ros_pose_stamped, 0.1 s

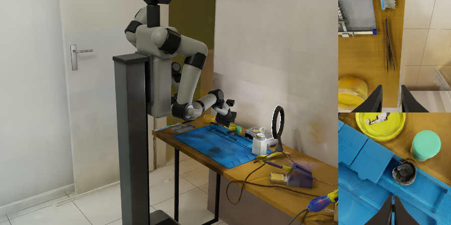R 456 -92 66, 51 24 -83, 46 -89 2, 2. L 419 217 92, 25 -1 -97, 3 100 0, 18. Base. Camera -979 -1384 837, 58 74 -34, 78 -62 0
right_pose: {position: {x: 0.4556, y: -0.0920, z: 0.0658}, orientation: {x: -0.928, y: -0.228, z: -0.289, w: 0.061}}
right_gripper: {position: 0.0022}
left_pose: {position: {x: 0.4194, y: 0.2174, z: 0.0919}, orientation: {x: 0.014, y: 0.992, z: -0.001, w: 0.126}}
left_gripper: {position: 0.0183}
base: {forward: 0.0000, left: 0.0000, turn_left: 0.000}

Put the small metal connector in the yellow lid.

right_pose: {position: {x: 0.4674, y: -0.0668, z: 0.0641}, orientation: {x: -0.933, y: -0.227, z: -0.273, w: 0.051}}
right_gripper: {position: 0.0000}
left_pose: {position: {x: 0.4196, y: 0.2173, z: 0.0917}, orientation: {x: 0.014, y: 0.992, z: -0.002, w: 0.127}}
left_gripper: {position: 0.0187}
